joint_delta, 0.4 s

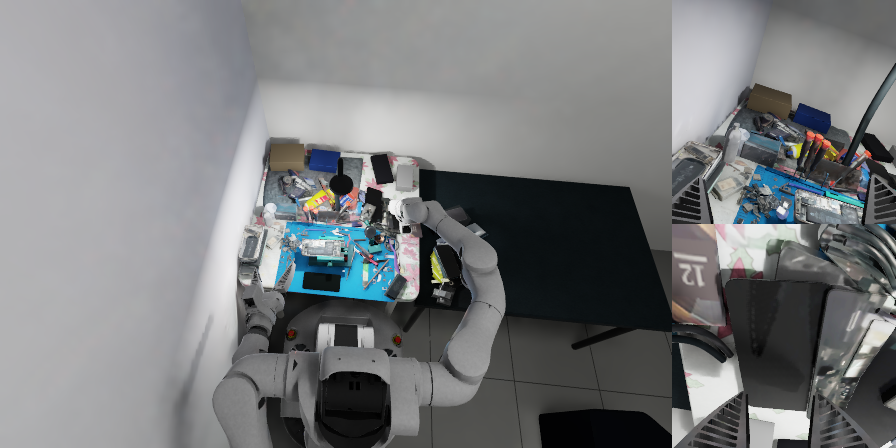R joints 7 -31 -103 -62 -69 29 30, 746 -193 50, 57 0 -82, -11 99 -8, 48. L joints 141 -16 -9 -168 -18 32 -11, 360 249 250, 94 -3 -35, 9 -94 32, 119. Camera -100 38 1399, 48 2 -87, 5 -100 1

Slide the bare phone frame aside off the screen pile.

R497500500498500496503502 L500500500500500500500499
